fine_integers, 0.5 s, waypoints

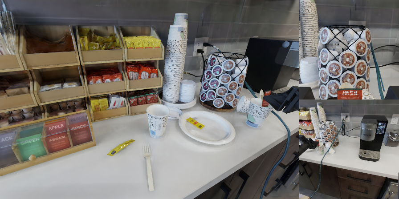R 436 -127 143, 98 -10 15, -10 -99 3, 32. Camera 180 538 400, 79 -40 -46, -44 -90 2
43635,-12661,14319,19846,-706,23090,3154

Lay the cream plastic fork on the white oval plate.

43542,-12671,13439,20145,-982,23036,4766
